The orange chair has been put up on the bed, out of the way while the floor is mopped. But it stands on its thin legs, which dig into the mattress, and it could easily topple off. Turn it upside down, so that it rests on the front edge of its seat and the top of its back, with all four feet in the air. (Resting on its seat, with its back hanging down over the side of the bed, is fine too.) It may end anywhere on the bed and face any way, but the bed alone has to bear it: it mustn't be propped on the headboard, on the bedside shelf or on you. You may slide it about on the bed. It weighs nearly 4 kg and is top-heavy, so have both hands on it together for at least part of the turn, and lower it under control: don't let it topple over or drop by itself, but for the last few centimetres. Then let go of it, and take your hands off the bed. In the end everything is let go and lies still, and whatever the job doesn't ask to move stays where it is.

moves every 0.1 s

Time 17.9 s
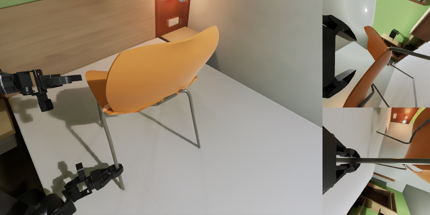C547 R449721350586508551551470419013e340695258 L419613397599491506500551586094e278636422

R466472516504506495490 L502466479521502495500
R466472517504506495490e488503501 L501466481521502495500
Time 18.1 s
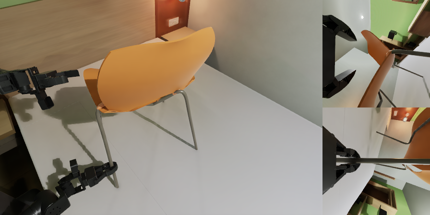C547 R441721352588508547547470417014e336697258 L419606393599487503502537593094e279632422

R466472518504506495490e492502501 L500468481520502495500
R466472520503506495490 L499469482520501495500
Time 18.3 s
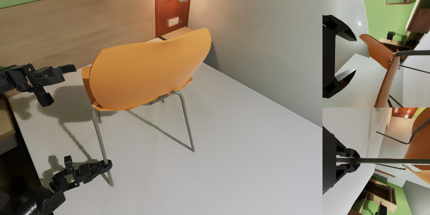C547 R434720355590508542542470415014e333697258 L419600389599483500504523597094e280627422

R465472521504506495490 L498471481519501495500
R466473522504506496490 L497471482519500495500
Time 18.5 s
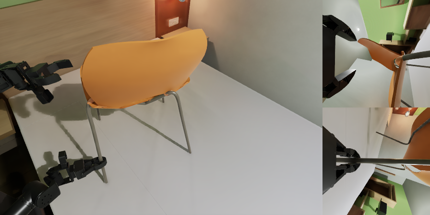C547 R426719358592507538538469413014e329698261 L418594386598480497505510599094e281623422

R467475521504506496490e499501512 L497472482519500496500
R469475521504506496490e505500512 L497473482518500496500
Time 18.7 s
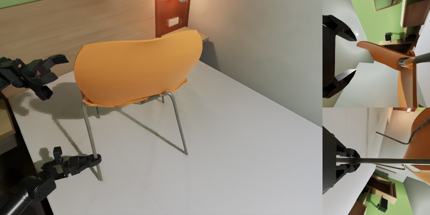C547 R419719361594508533534469411014e328699264 L418588382597477495505496600094e281619421

R471476522503505495490 L496474483517500495500
R478474520504504495490 L497482488512500497500
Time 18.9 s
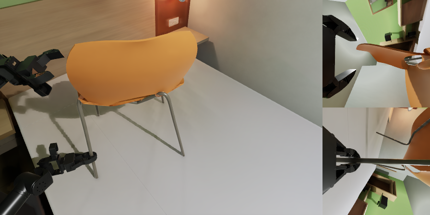C547 R413719365595508530531469410014e327699266 L417583379597475492504485599094e281615421

R486475515504503495490 L498488491508500498500
R497477508503502495490e513498506 L499495495504500499500
